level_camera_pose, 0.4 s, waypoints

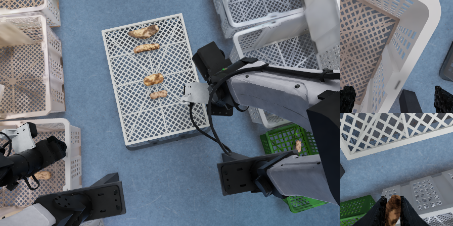R 143 619 94, 11 99 2, 6 -2 100, 16. L -349 644 -60, 2 99 14, 87 -9 48, 77. Camera 862, 1 100 9, 100 -1 0
R536655273511599502506498600016 L413661235502599514587491548077

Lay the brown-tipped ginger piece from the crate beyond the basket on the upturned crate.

R523654265512599500498500600000 L396666227489598514563496577078
